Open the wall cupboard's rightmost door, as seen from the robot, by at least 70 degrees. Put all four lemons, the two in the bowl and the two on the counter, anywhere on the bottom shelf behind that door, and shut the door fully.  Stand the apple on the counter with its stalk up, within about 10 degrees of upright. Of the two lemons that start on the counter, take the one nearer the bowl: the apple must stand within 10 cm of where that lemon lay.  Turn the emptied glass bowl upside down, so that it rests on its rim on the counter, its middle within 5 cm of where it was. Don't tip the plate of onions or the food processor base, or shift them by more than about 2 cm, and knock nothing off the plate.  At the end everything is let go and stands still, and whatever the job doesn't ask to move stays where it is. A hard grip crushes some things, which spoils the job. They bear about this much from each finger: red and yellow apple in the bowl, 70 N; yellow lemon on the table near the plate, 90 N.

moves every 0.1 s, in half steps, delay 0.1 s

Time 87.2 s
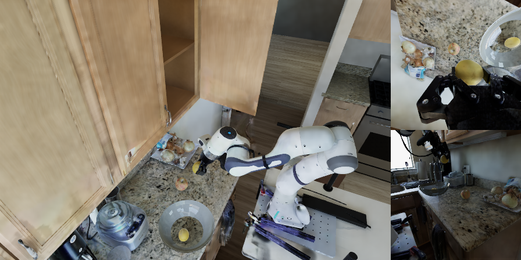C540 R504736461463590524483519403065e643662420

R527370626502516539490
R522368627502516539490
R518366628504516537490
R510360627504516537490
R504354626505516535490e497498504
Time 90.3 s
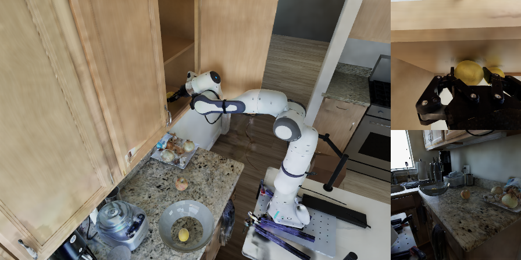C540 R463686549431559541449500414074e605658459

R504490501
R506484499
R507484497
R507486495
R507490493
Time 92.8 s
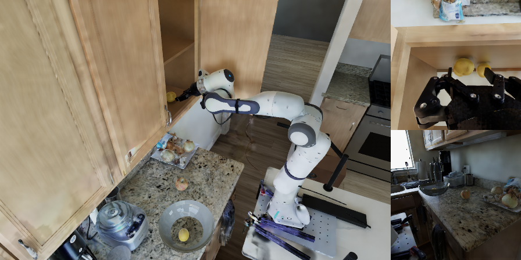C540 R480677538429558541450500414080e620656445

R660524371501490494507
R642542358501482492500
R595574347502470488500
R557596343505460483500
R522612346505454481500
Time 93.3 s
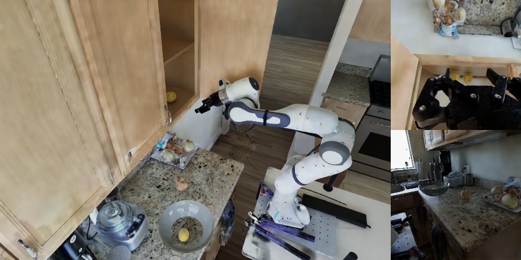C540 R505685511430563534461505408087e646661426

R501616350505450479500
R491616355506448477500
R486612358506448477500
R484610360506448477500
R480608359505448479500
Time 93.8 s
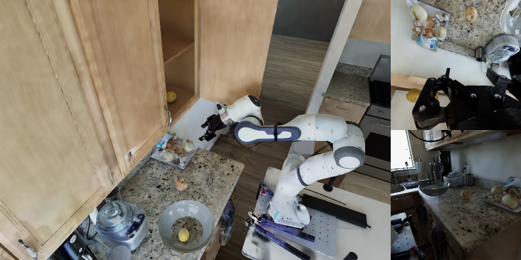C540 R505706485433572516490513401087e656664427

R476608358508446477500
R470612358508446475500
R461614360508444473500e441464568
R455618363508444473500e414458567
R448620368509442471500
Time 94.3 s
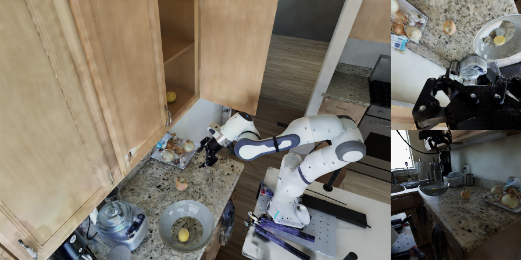C540 R504731456445583497530517406087e653662436

R443624374509442471500
R434622378511442471500
R426622377511440471500
R420624376511440469500
R417626373511440469500
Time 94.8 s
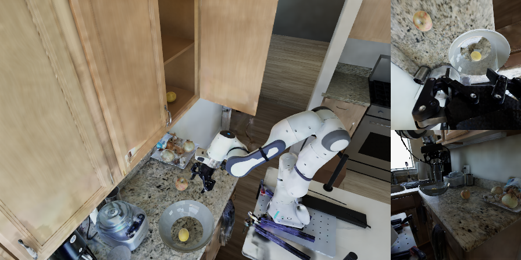C540 R500753434463592486561513422087e636657443

R417630373513438468500
R415632373513438468500
R420634388510448473500
R424636405507460479500
R435616437506474487500
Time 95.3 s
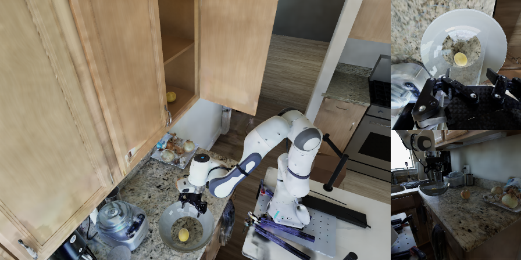C540 R493779411489598483588502452087e604658443

R445594461505484493500
R451556478504492499500
R457526487504496503500
R463506490503498505500
R467498491503498507500
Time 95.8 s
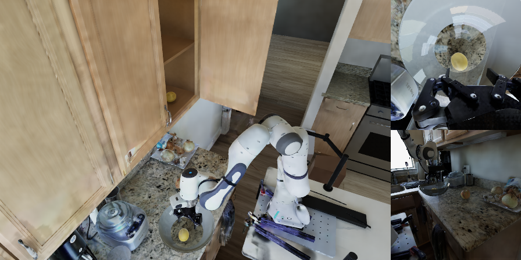C540 R490791407495598483590497457087e590663442

R469498491503498507500
R471498491503498507500
R475502492
R483504495
R490506498
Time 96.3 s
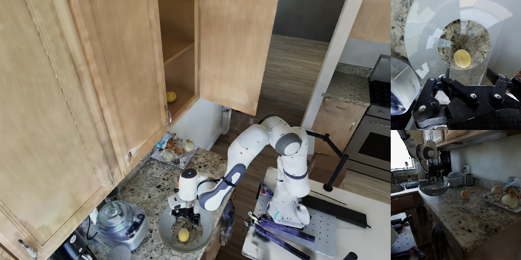C540 R487790406493598484591500459087e589664442

R496504501
hold
hold
R502498502
hold
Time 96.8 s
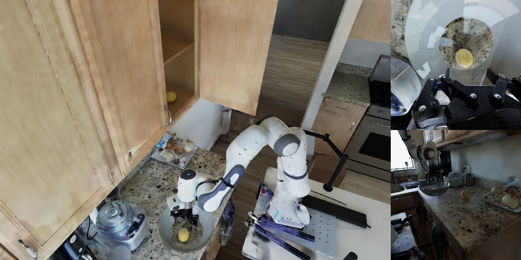C540 R485791405493598484591500458087e587665442

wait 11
R504520503
R503542505
R504574501
R501600496
R497610491
R494608489
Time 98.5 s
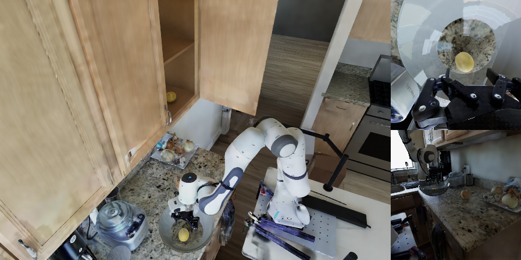C540 R486798406492598485591501458087e584666441

R492588489
R489566490
R487540492
R485522494
R485510494
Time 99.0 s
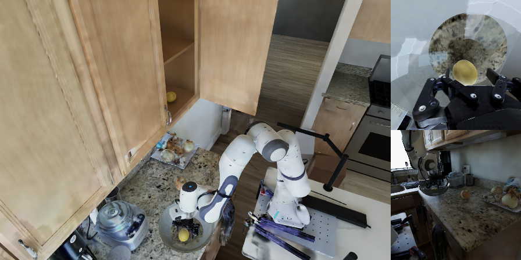C540 R487811405493599485591500458087e576672440

R486508496
R488508496
R494510497
R498508498500500498460
R500504498500500498460
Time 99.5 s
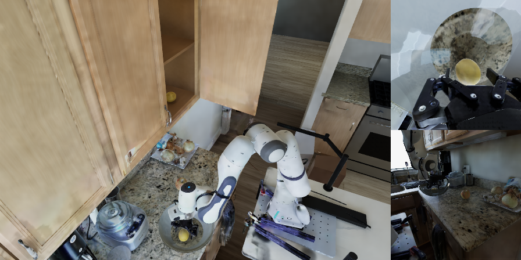C540 R485812404492598484591500458086e575673440

R500500500500500498460
R502498500500500500460
R504496503500500500460
R506498503500500498460
R506498503500500498460
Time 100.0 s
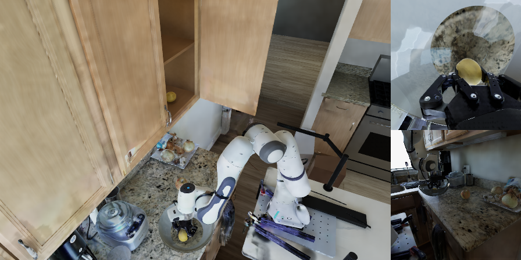C540 R484813404492598484591500458053e574673440

R506498501500500498460
R506498501500500498460
R506498503
R506498501
R506498501
R504498501
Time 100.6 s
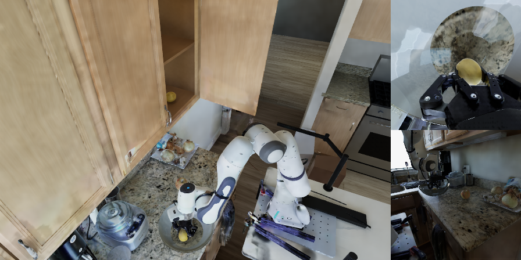C540 R485813404493598484591500458053e574673440

hold
hold
hold
hold
R502474502
R502452502
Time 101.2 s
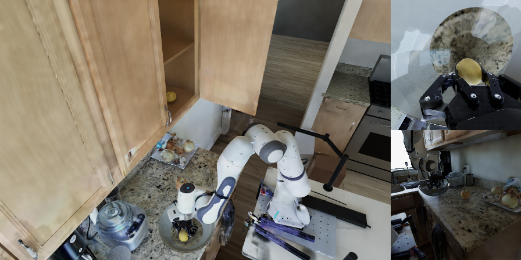C540 R485813404494599484591499458053e576672440

R501406504
R499370506
R502340512497502504490
R505326519497506506490
R514328543494516511490
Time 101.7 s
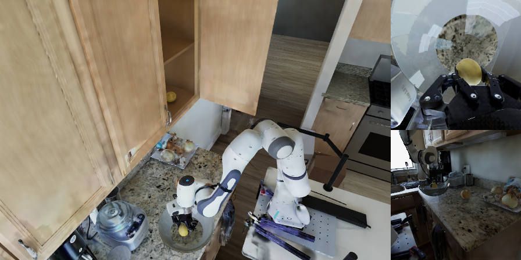C540 R485796405494599486591500458053e584667441

R523336560489526517490
R538350591486536522490
R551360613486544526490
R559366627485550530490
R561366629485552532490
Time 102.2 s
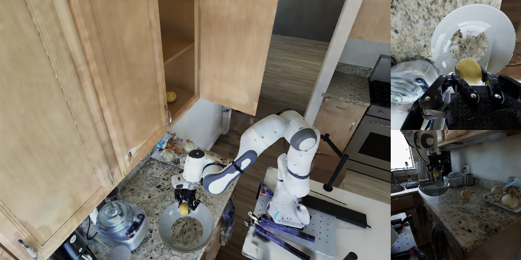C540 R487767418481597483581506442053e608658444

R559364629484554536490
R555364626484554536490
R549364627484554536490
R545364629486552536490
R534364629486552536490
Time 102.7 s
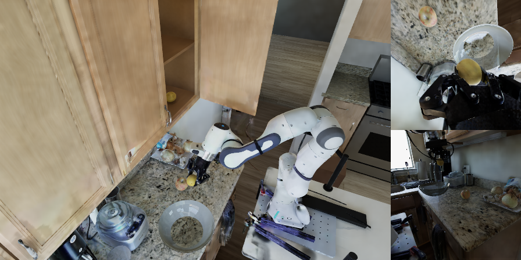C540 R496741443459590485556512418053e637656444

R528364630486550536490
R518364628486550534490
R512364629486548534490
R502362630489548533490
R493358633489546533490
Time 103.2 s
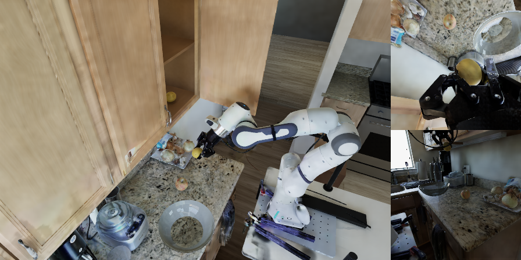C540 R502714470438578495523512403053e655661440

R483352633489546531490
R477350636489544531490
R472350637489544529490
R470350641489544529490
R439366640492542527490
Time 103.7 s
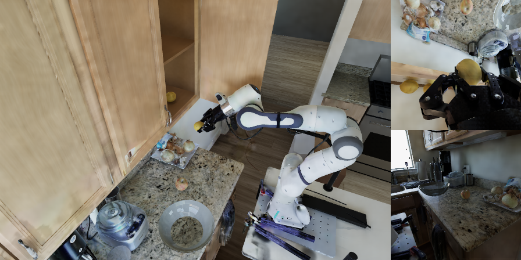C540 R504688493426567509493506400053e655662436

R411384640492538525490
R368430619495528517490
R334470601496518512490
R311502583499510506490
R300516572501506504490
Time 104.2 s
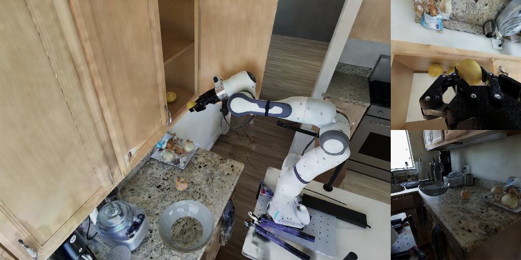C540 R492676510423560519476500403053e642658440

R299520566
R302518562501502506490
R327516556503500507490
R350516551503500507490
R387514539503500507490
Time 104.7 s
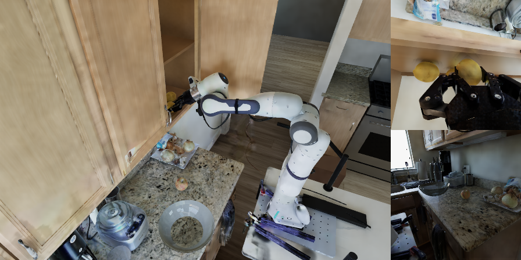C540 R463683518424561519475500403053e617656451

R414512529503500507490
R442508519503500507490
R460508512
R468508509
R472508508
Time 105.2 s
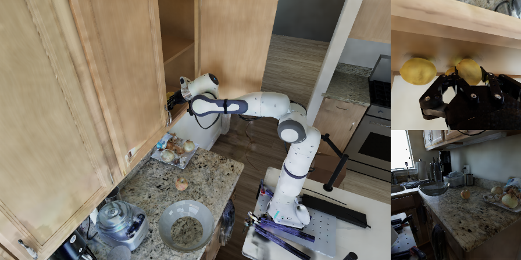C540 R454684522423560520475500403053e607658455

R474508508
R474508508
R477508506501500504526
R483508505500500502526
R491508505498500500526
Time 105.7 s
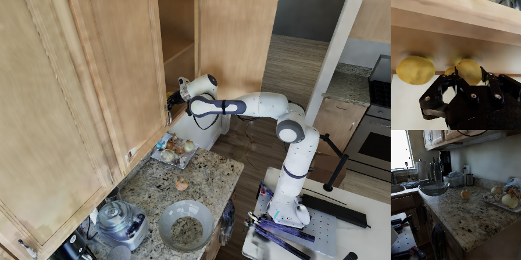C540 R451685522422559521475500403056e605658456

R497504504498500500521
R504490503500500502511
R506484501
R508486499
R509492497
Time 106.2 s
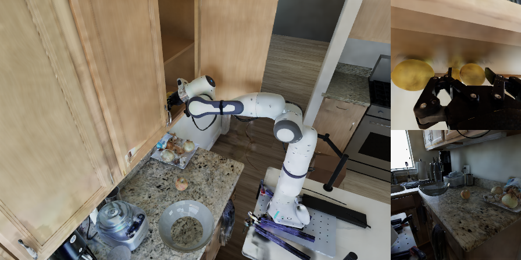C540 R449686523422559520474499403080e603659457

R509496497
R509500497
R507502497
R507504497
R507506497
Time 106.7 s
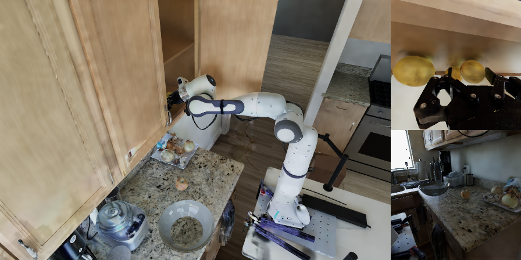C540 R450685523421558521475500403080e603659457

R507508497
R507508497
R505506497
R504504499
hold
hold
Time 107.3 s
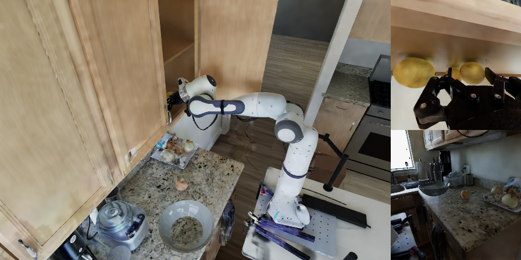C540 R450685523421559520475500403080e604658456

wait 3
R517486495
R536472489
R574462477498502498500
R609456465499502494500
R648468448498504489500
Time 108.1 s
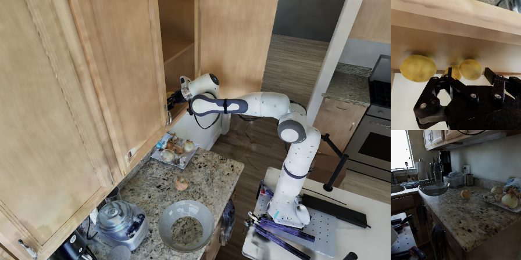C540 R455682521421558520475500403080e609657454

R676484437496508485500
R693500431495512483505
R700508428495514481505
R702512429495514481506
R699514430497516481500
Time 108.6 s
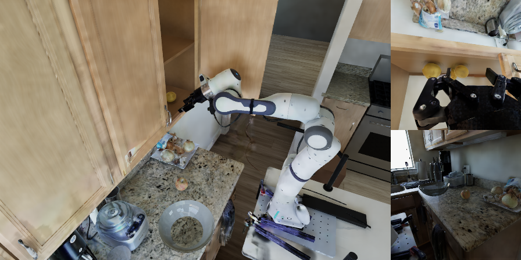C540 R483677510427565519474499404085e633656441

R700516438497516483500
R699518446497514483500
R699522459496512485500
R699524469496512485500
R700524477496510485500
